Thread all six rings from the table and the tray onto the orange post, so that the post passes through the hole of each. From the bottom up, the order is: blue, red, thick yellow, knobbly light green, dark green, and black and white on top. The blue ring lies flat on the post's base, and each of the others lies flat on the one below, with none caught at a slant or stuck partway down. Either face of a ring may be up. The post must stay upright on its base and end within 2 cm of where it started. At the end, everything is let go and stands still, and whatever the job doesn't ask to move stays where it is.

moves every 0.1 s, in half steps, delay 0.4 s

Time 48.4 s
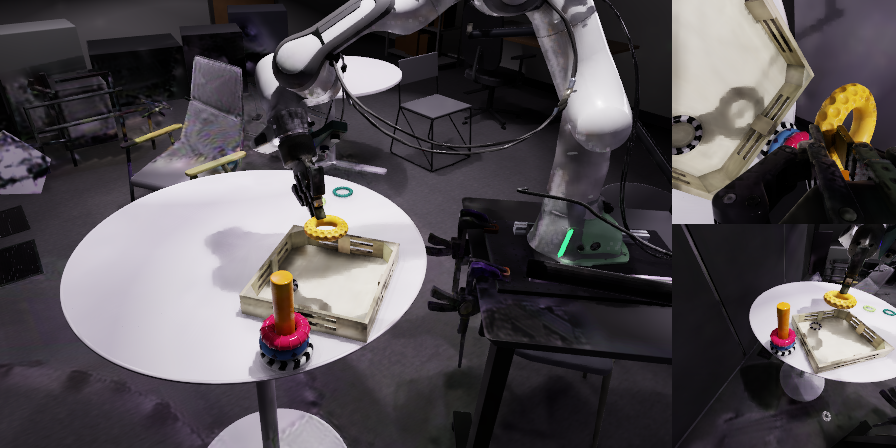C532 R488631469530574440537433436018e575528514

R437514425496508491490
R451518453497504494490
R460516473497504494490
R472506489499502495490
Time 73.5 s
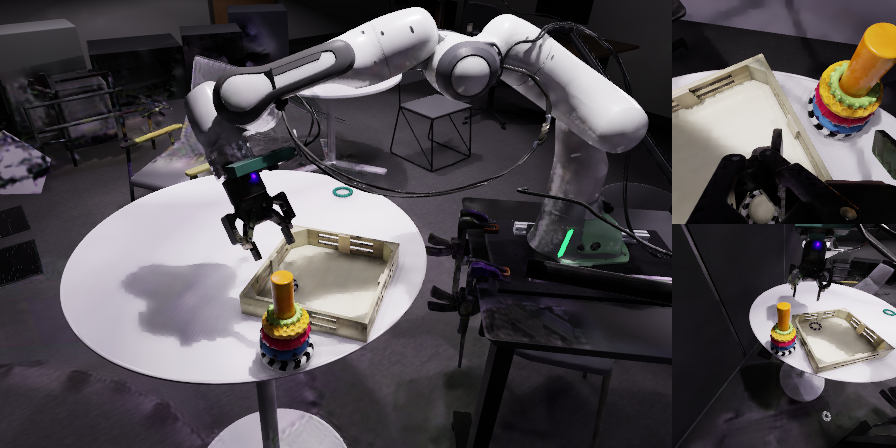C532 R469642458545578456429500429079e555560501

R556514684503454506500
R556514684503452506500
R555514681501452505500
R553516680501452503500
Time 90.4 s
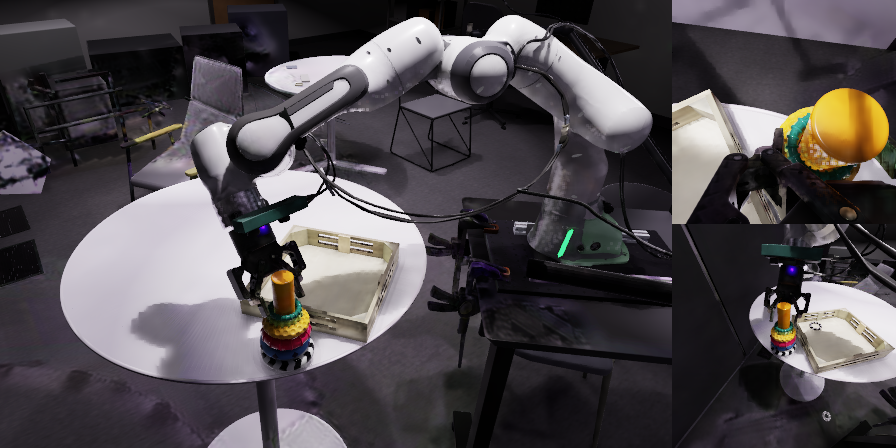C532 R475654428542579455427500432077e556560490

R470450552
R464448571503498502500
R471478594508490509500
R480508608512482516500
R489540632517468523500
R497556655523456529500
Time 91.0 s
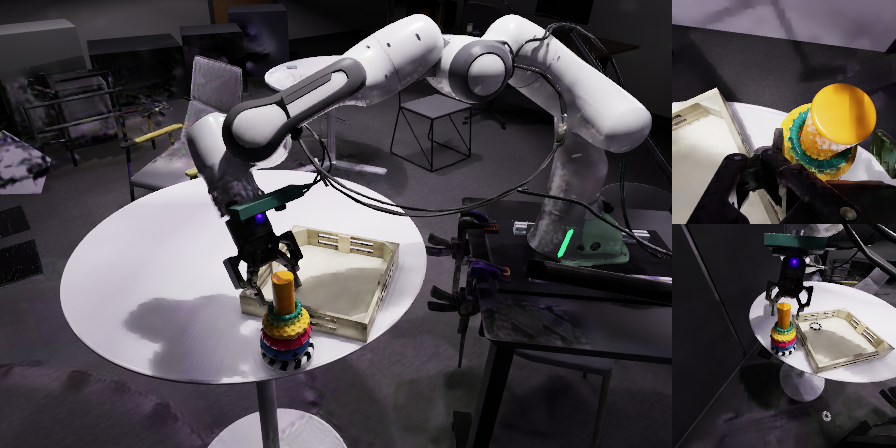C532 R473647433542578454427500432077e556560493

R500558661524452530500
R503554661524450530500
R507548640522456526500
R511544622519464520500
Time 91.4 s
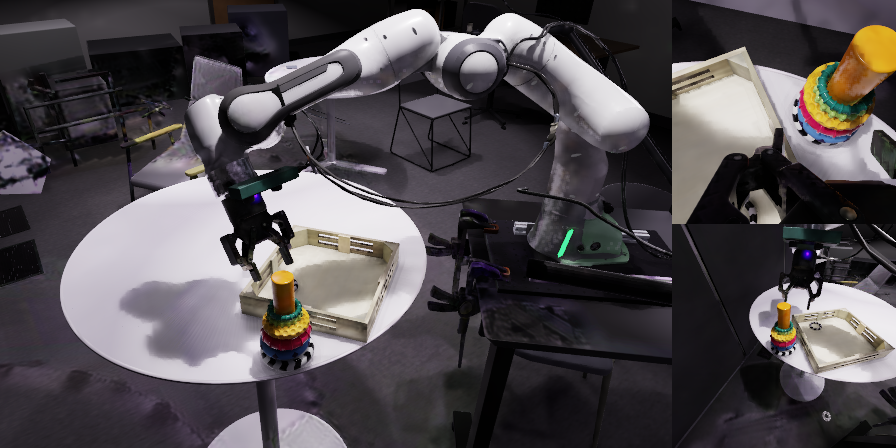C532 R469649449540583461434497425077e555559496

R515548587514474515500
R516552560512480511500
R515544534509488508500
R514534520508492507500
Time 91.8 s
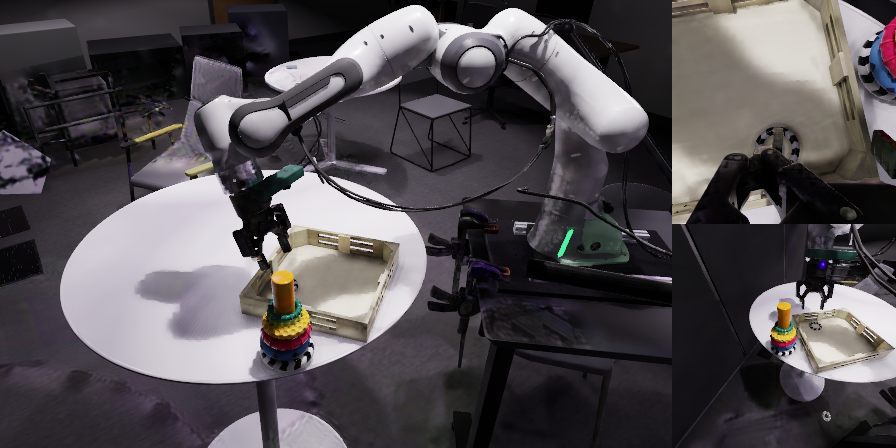C532 R467659473535591480455498411077e556556499

R508518514506494506500
R502508513506494506500
R500502512506496506500
R499500511506496506500
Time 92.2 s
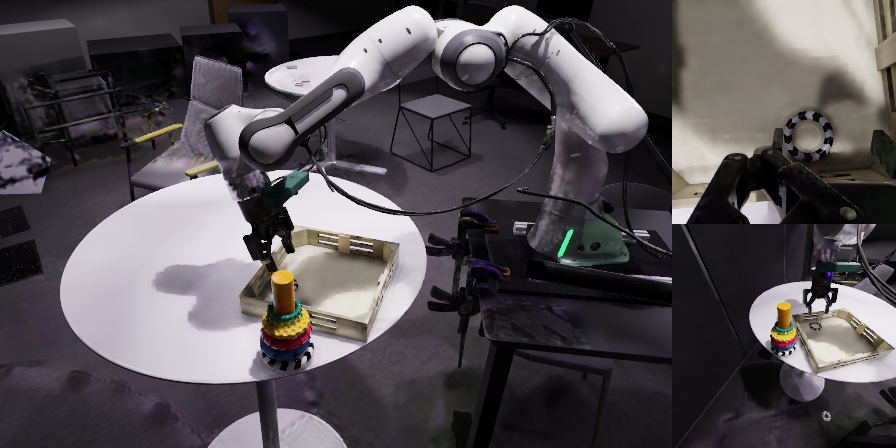C532 R469667479534593484460499408077e556555500

R499500511506496506500
R500500512506496506500
R501498510504496505500
R503496506
R505496503
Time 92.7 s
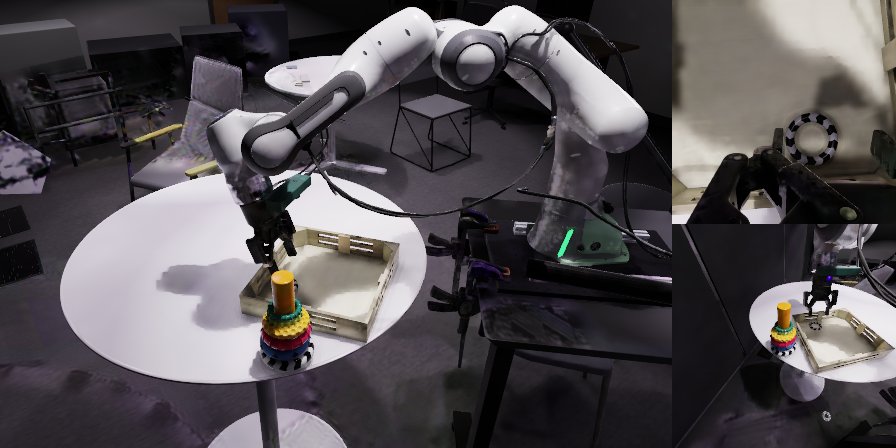C532 R470668479534593485461499408076e556555500

R503496502
hold
hold
hold
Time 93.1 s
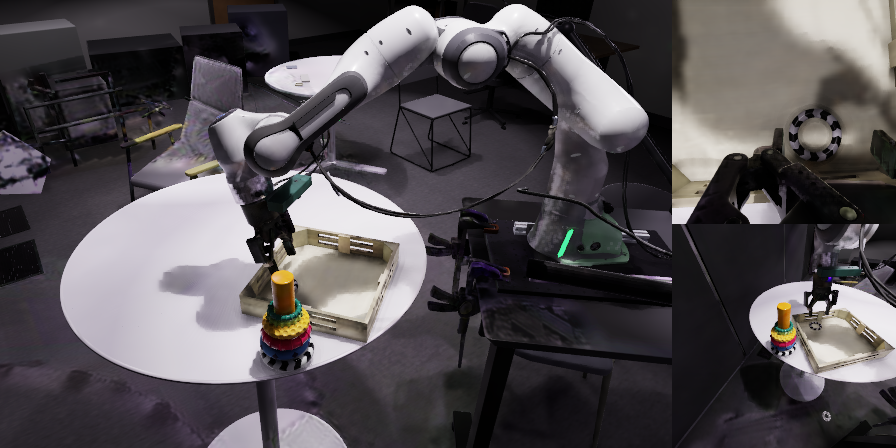C532 R469668480532594487462500407076e557554500

hold
hold
hold
hold
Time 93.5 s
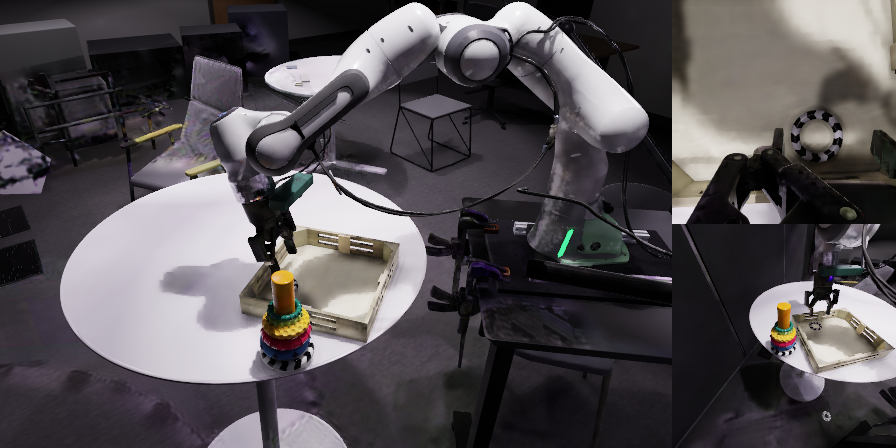C532 R470667481532594487462500407076e557553499

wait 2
R497526498
R496548495
R496568495
R496580495
R494574494
R492562493
R488544493
R485532494
R483520493
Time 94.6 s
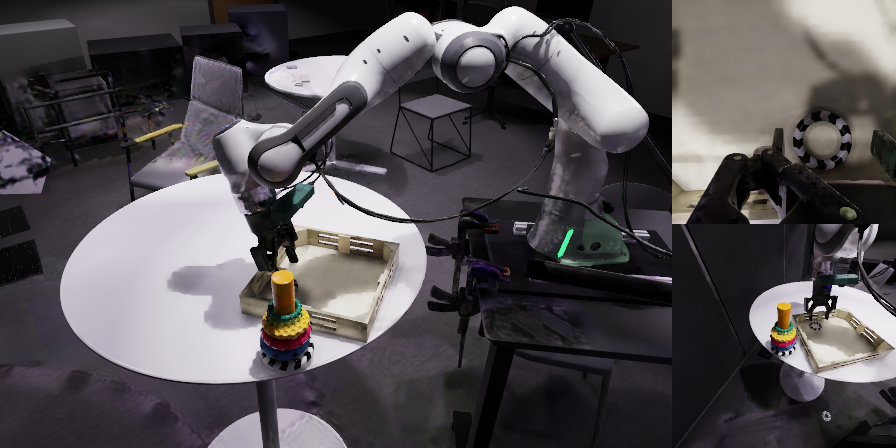C532 R471675481532594488462501407076e556556499

R485512494
R485508494
R485508494
R488508493
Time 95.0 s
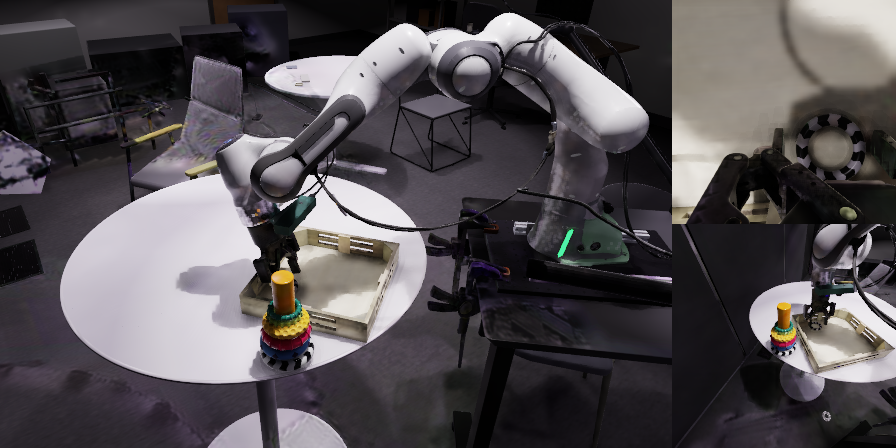C532 R471682481532594488462501407076e555560499

R488510493
R490508494
R493506496
R498502496
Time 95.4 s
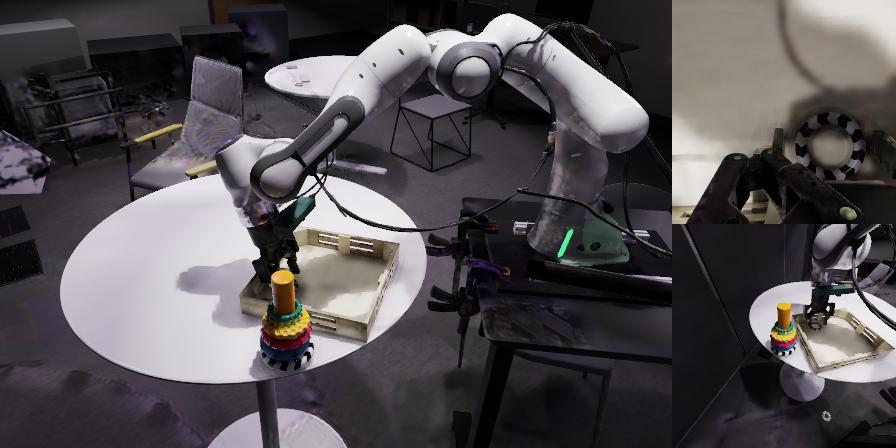C532 R471682481532594488462501407076e555560499

hold
R504496498
R505496499
R504496500
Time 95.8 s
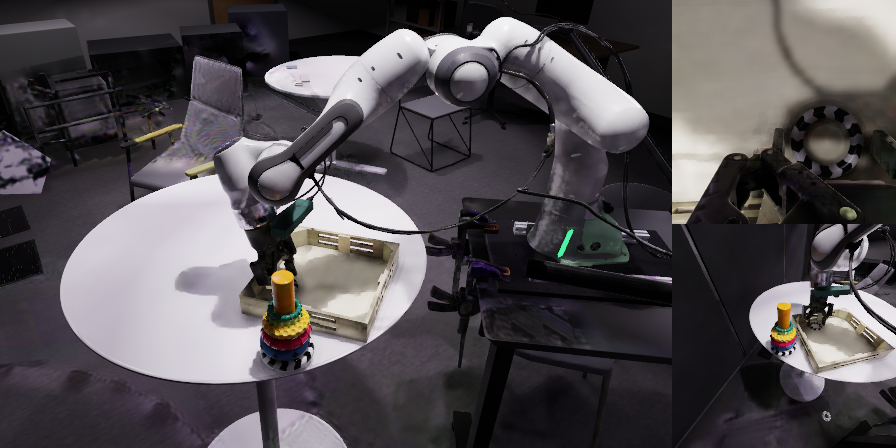C532 R469683480531594488462500407076e554562499

R504498500
hold
hold
hold
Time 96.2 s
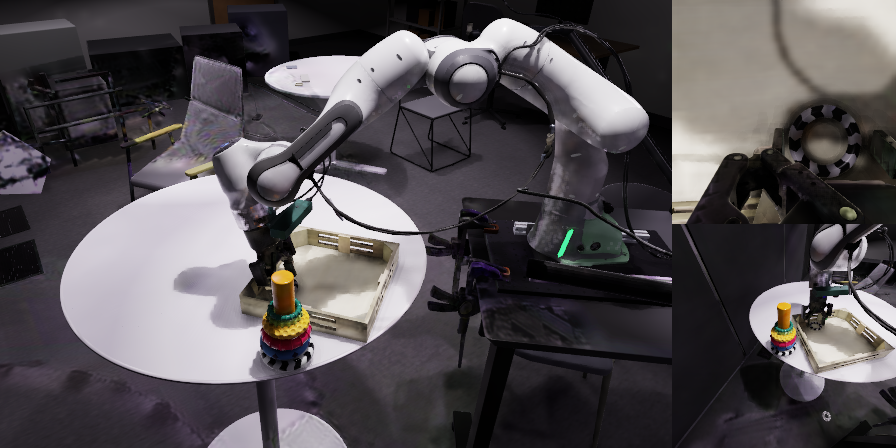C532 R469683480532594487463500407076e554563499

R502498501500502500467
R502498501500502500467
R502498501500502500469
R502498501500502500480
R503498499500502500482
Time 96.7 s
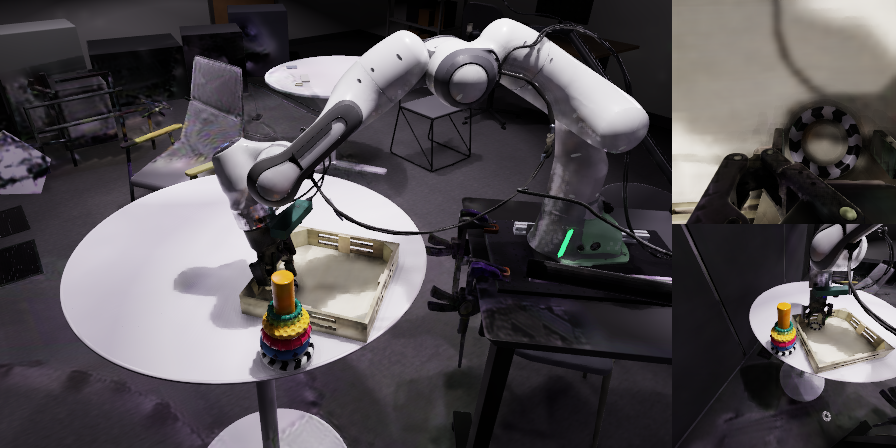C532 R469683480532594487463500407074e554563499

R503498499501500498482
R503498499501500498482
hold
hold
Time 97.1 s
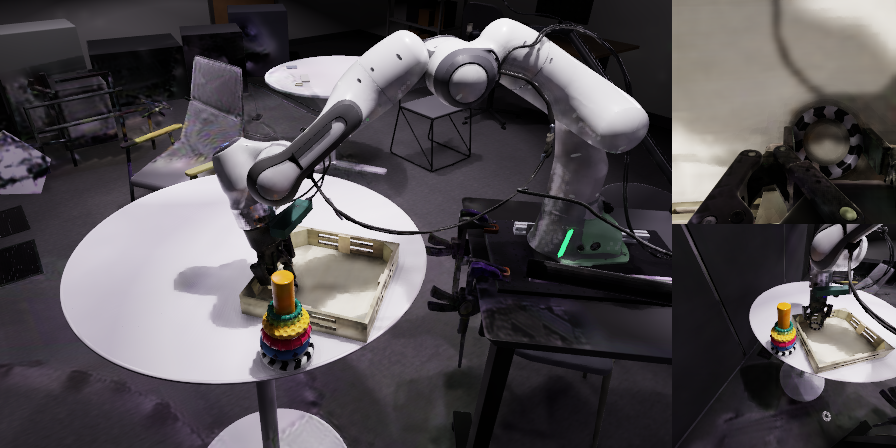C532 R469683480532594487462500407062e554563499

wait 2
R498472496
R497446494
R499406469502502501490
R502376448502506501490
R510354418502510501490
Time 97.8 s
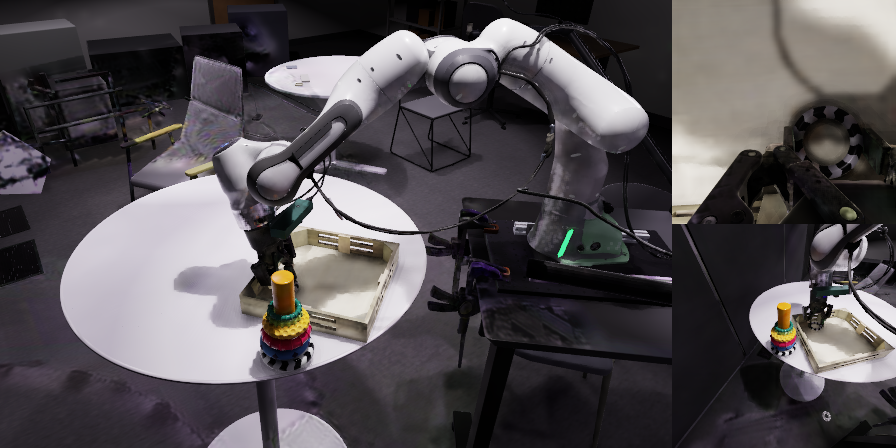C532 R470683480533594487462500407062e554562499

R519346398502514501490
R527344389502518501490
R531344389500522500490
R531350393498524499490
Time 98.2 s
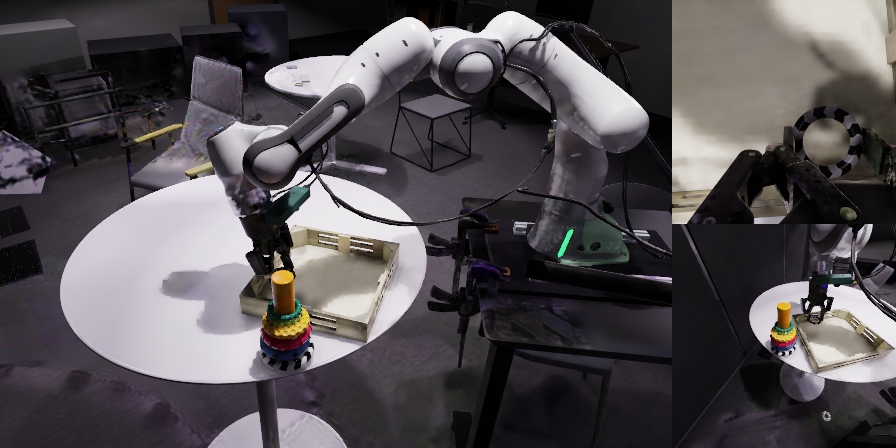C532 R468668474532594486460500409062e557556497

R530358400497526498490
R527384405497522498490
R521408406497520498490
R516452408496514500490
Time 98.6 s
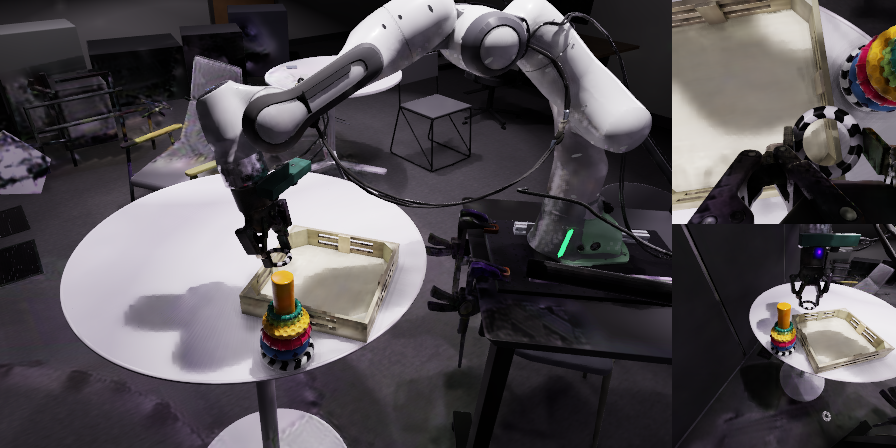C532 R469646458530594486453502412062e562546493

R511490407494512499490
R508524417494510499490
R502546425494508499490
R493550443495506501490
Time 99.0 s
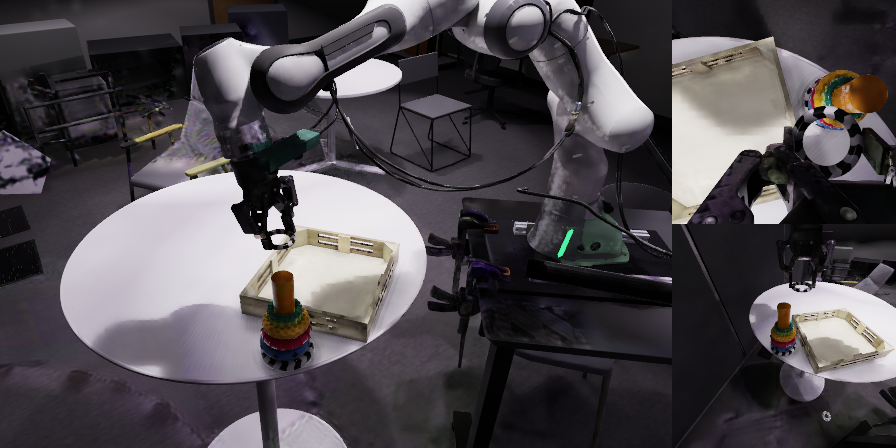C532 R473627444528594483444502417062e567539489

R490548457495506501490
R486534471495504501490
R486520480493504500490
R484510484492504502490
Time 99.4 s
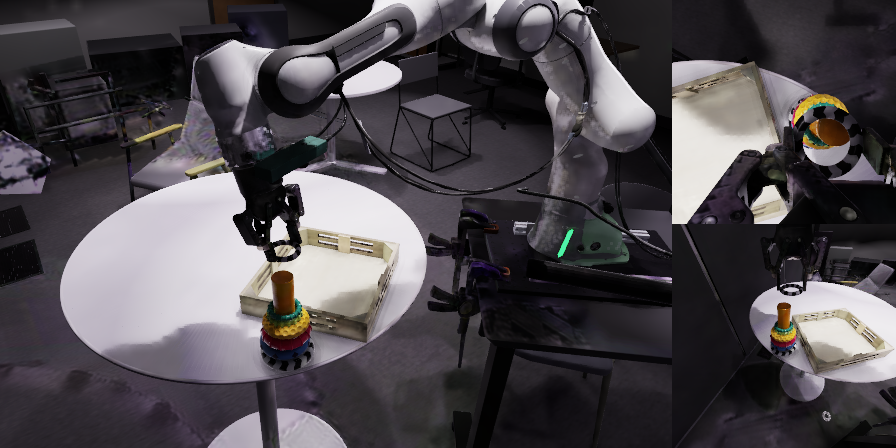C532 R476628433529594483441503419062e568539486

R484506484494504503490
R484506484494504503490
R486506485494504503490
R486508488495502501490
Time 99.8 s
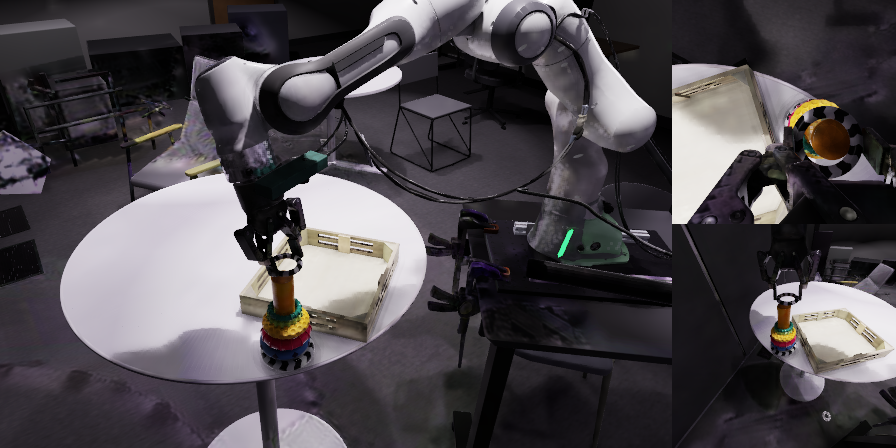C532 R477632431529594483441504420062e567541485

R491508492
R493506496
R496504500
hold
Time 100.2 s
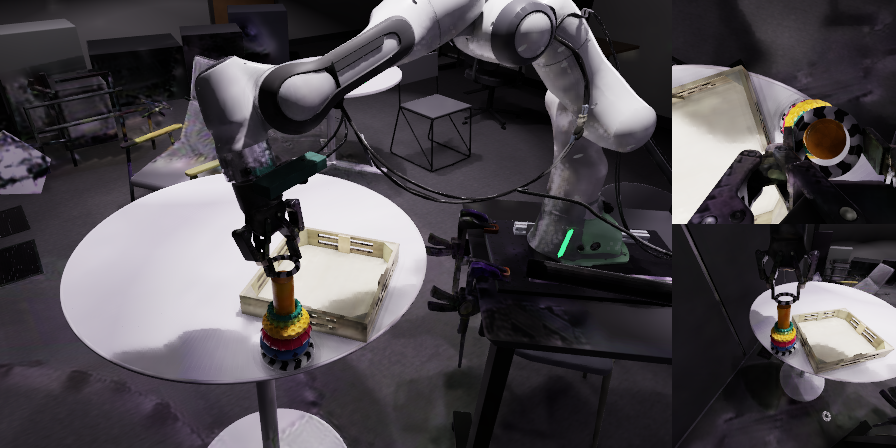C532 R476632430528594481440502420062e567541484

hold
hold
hold
hold
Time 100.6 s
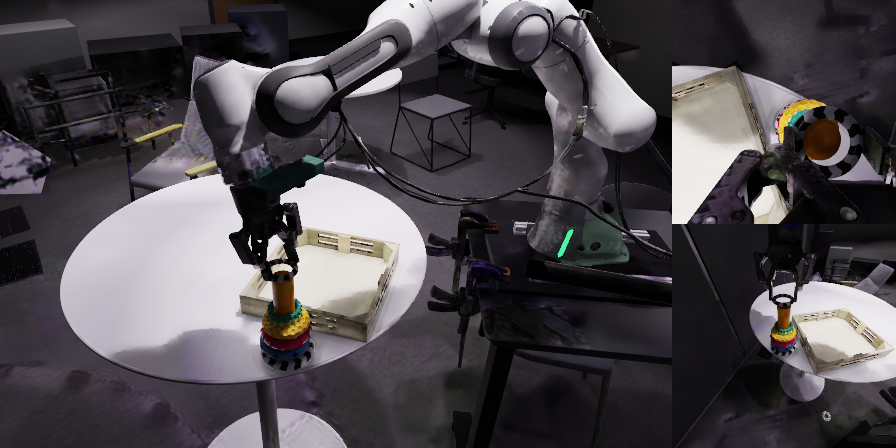C532 R475633429528594479439501421062e566543484

hold
hold
hold
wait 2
R503508502
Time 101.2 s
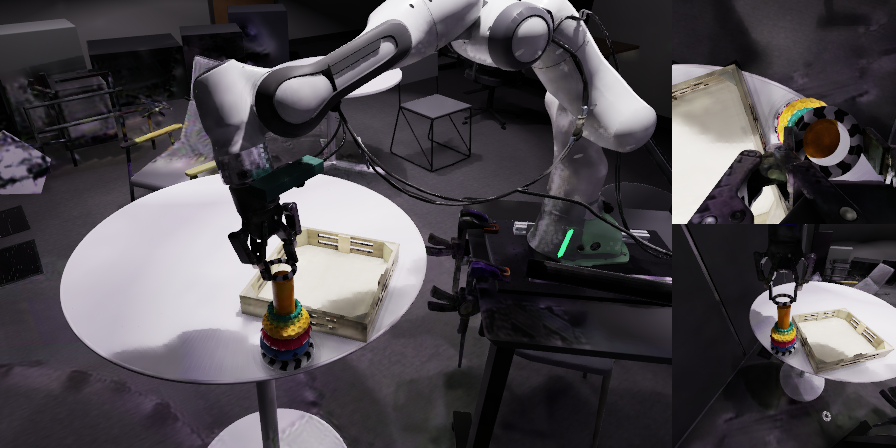C532 R474633429528594480439501421062e566543484

R506516501
R506524501
R506532501
R503538502
R503542502
R502556501
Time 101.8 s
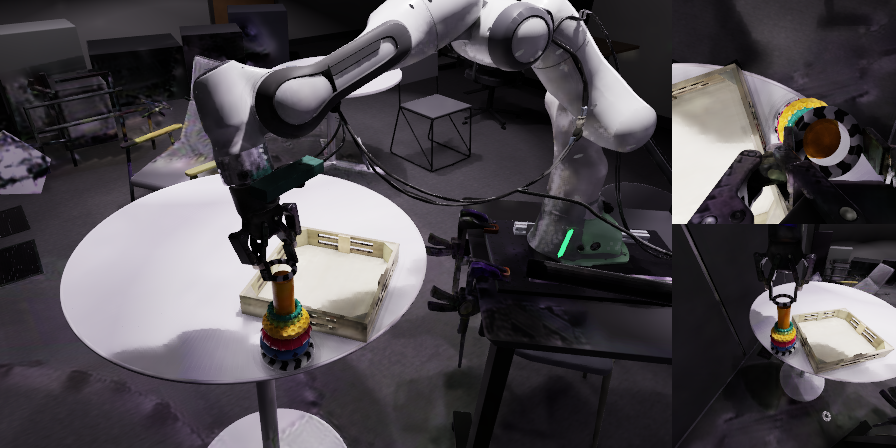C532 R474633429528594480440501420062e566543484

R503570499
R503574499
R503572499
R503554499
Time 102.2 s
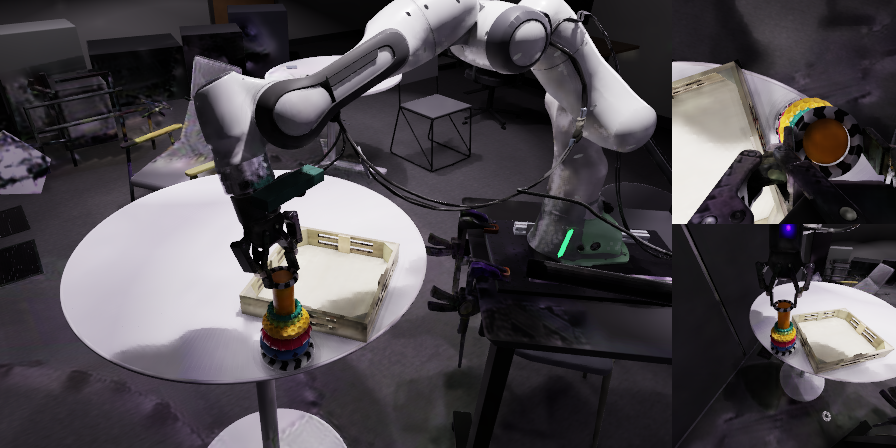C532 R475638429528594480440501420062e565544484

R503538499
R503520499
R503508499
R503504499499500502515
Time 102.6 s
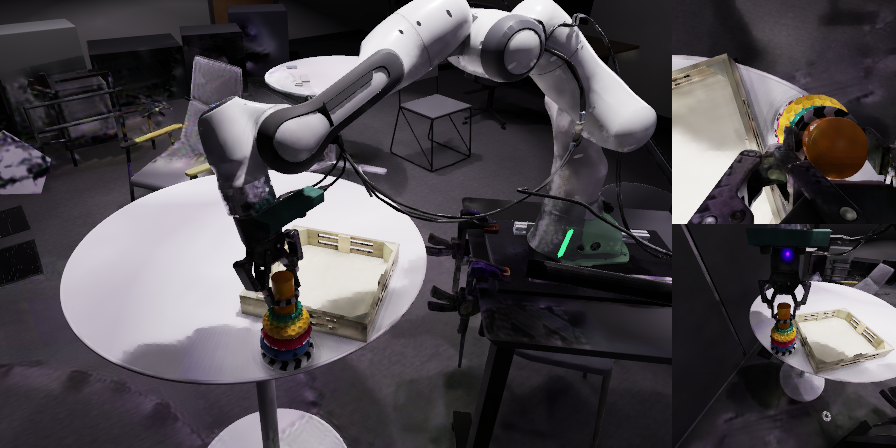C532 R475648429528594480440501420062e563547483

R503502499499500502515
R504502500499500502515
R504500500500500500507
R506498501
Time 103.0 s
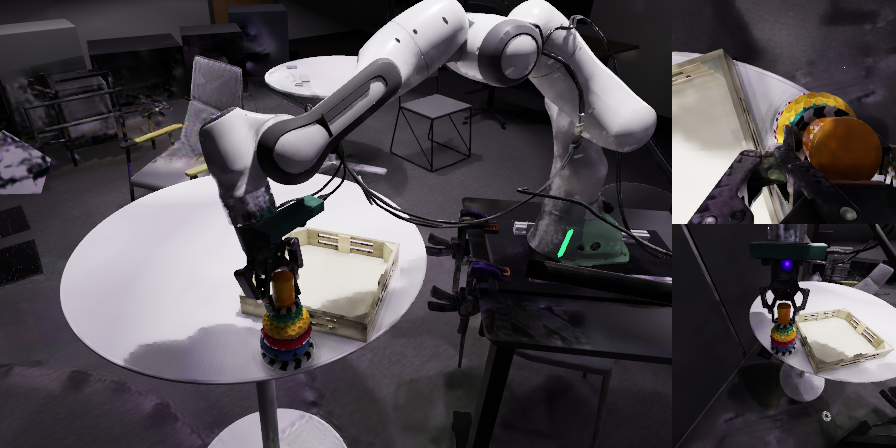C532 R475652429528594480440501420062e563549483

R504496500
R504494500
R503494502
R503496502
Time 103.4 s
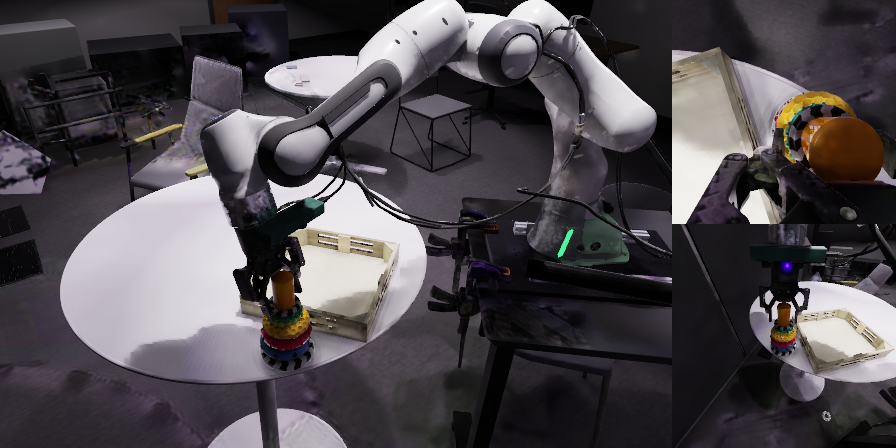C532 R475653429528594480440501420077e563549483

R502496501
hold
hold
hold
hold
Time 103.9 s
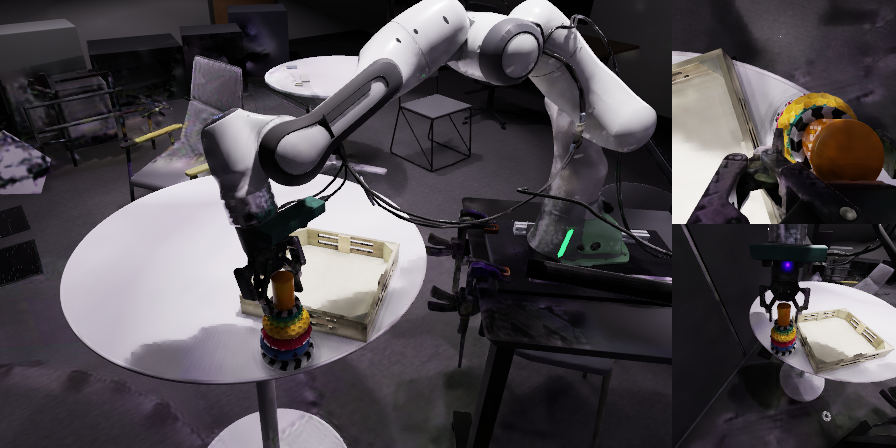C532 R475652429528594480440501420077e563548483

hold
R493478505
R487454511
R477416519500502500512
R470386524501500498512
R466374527501500498510
R467376525
R469400522
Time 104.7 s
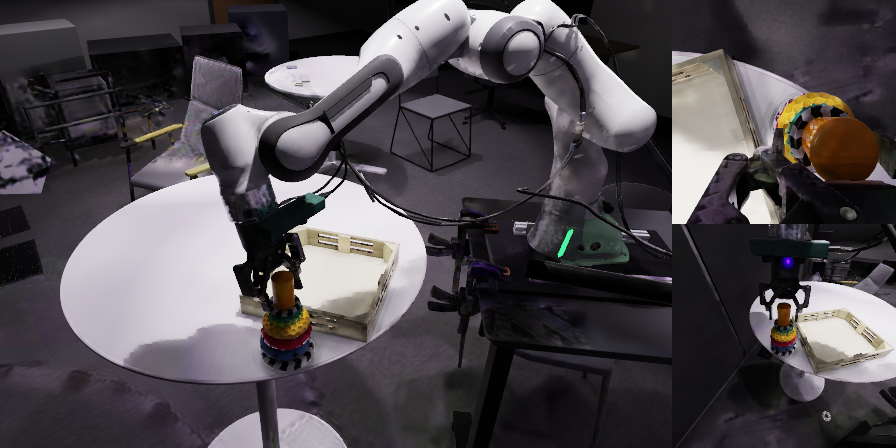C532 R474649430527594479440500420077e563547483

R474422517
R479450513
R482470511505504499500
R484488507505504499500
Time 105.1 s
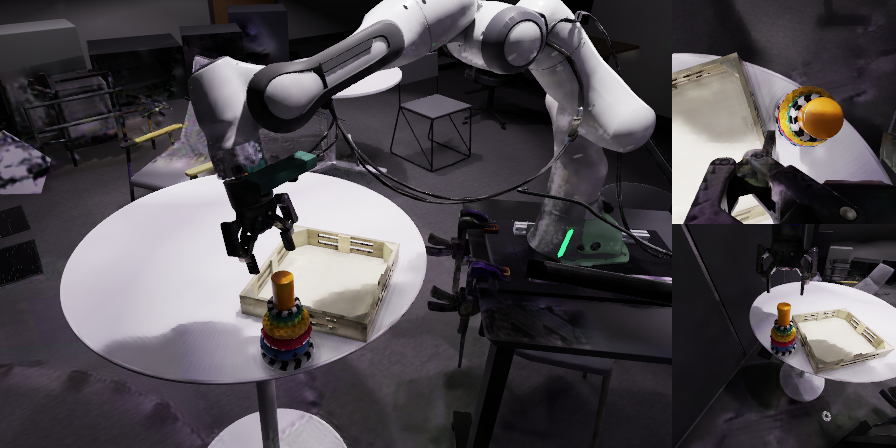C532 R471630433527594478441499420089e564544486

R486500508505504499500
R489506507506504497500
R489510507506504497500
R486510508505504499500
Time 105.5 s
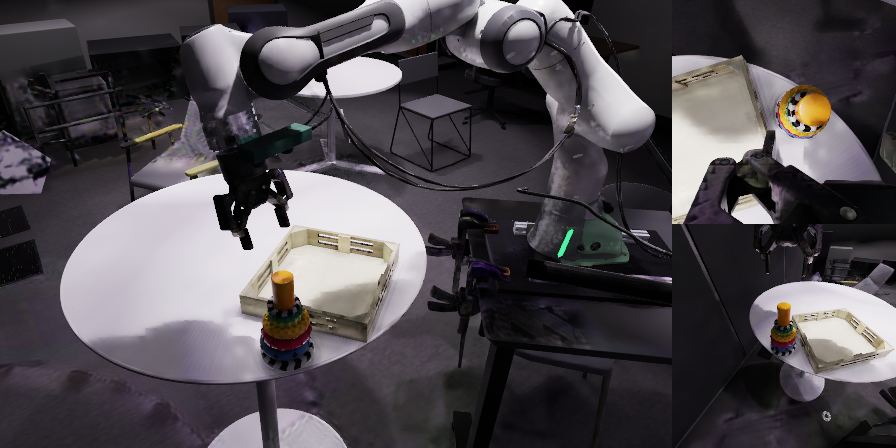C532 R469621434527594478441498419089e564544486

R486510508505504499500
R484506507
R484500504
R486492501
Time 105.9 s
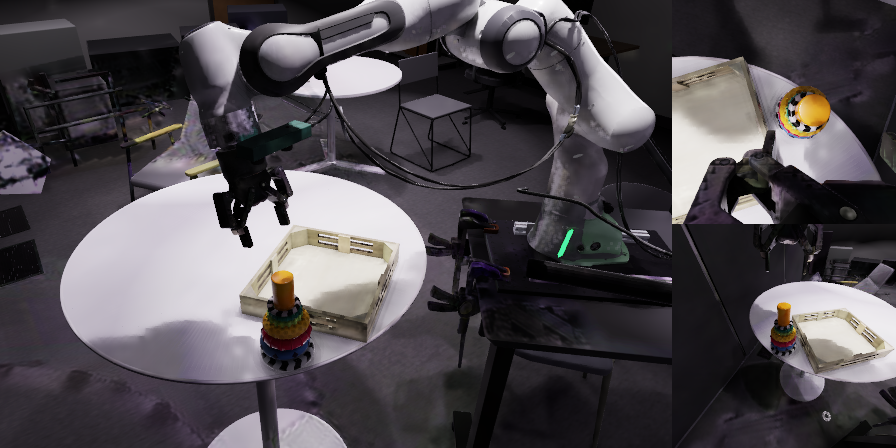C532 R469620434528593478441499419089e564545486

R489488499
R497488498
R499492497
R504498498
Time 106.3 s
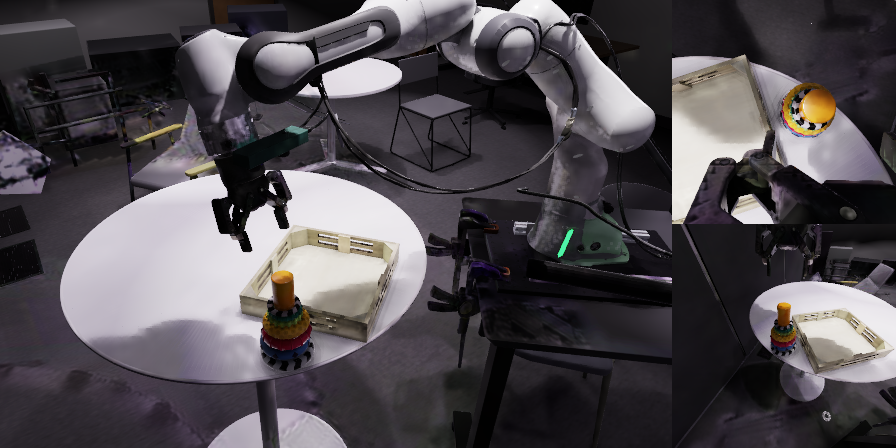C532 R468623435529594479439501420089e563547486

R504502498
R504502500
R504502500
R503502502
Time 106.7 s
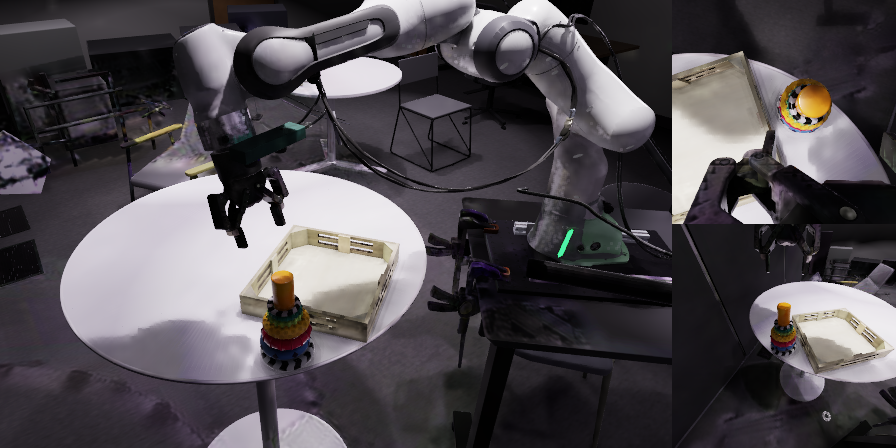C532 R467621435528594479439500421089e562548486

hold
hold
hold
hold
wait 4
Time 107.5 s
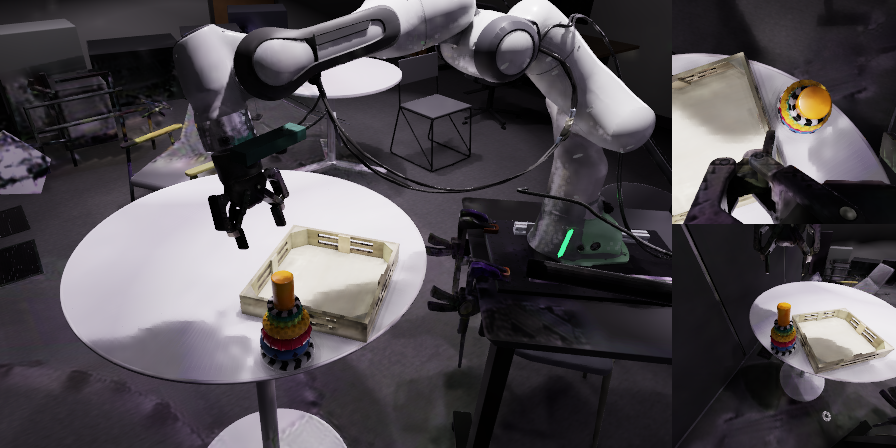C532 R467621435528594480440501420089e562548486

hold
hold
hold
hold
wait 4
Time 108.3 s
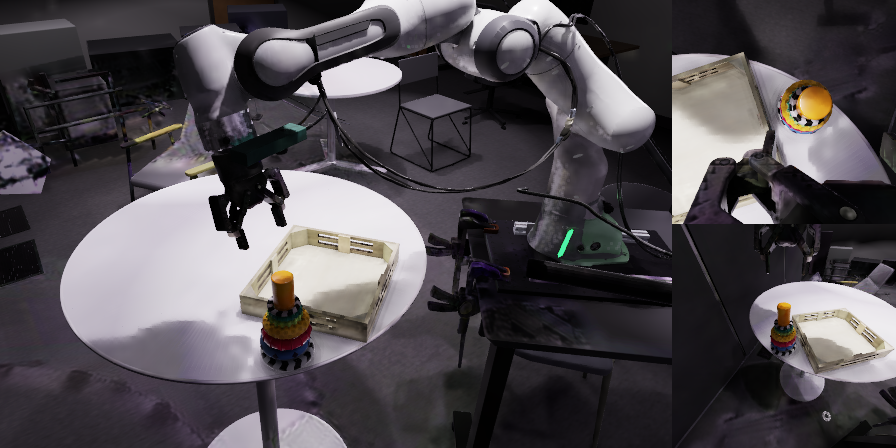C532 R467621435528594480439501420089e563548486

hold
hold
hold
hold
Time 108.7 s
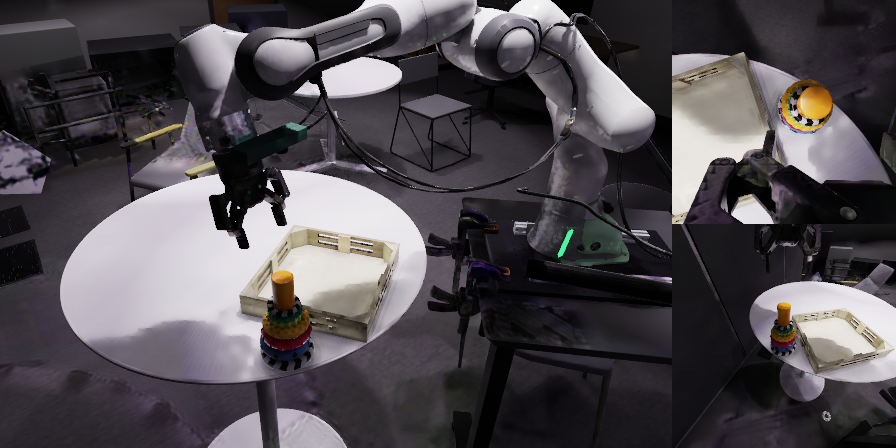C532 R468621435528594480439501421089e563547486

done
